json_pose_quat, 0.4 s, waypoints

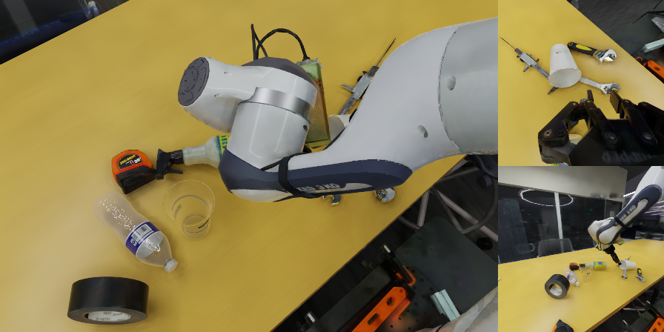R 412 -22 115, -22 -58 -79, -83 54 -17, 36. Camera 128 352 829, 41 -31 -86, -60 -80 0
{"arm": {"position": [0.412, -0.022, 0.115], "rotation": [0.241, 0.426, -0.843, 0.221], "gripper": 0.036}}

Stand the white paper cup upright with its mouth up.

{"arm": {"position": [0.417, -0.099, 0.063], "rotation": [0.323, 0.578, -0.694, 0.283]}}
